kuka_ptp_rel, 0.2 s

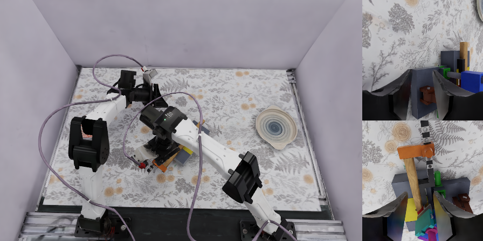R joints 53 132 131 -84 -19 -81, 260 80 135, -19 26 -95, 71 71 5, 38. L joints -8 131 100 -19 49 -7, 499 104 87, 31 -80 -51, -47 -60 65, 32. Camera -5 10 909, 46 2 -89, 2 -100 0

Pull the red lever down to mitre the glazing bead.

R: PTP_REL {A1 -0.74, A2 -0.01, A3 3.82, A4 -1.44, A5 0.24, A6 6.84}
R: GRIP(38.0)
L: GRIP(32.8)
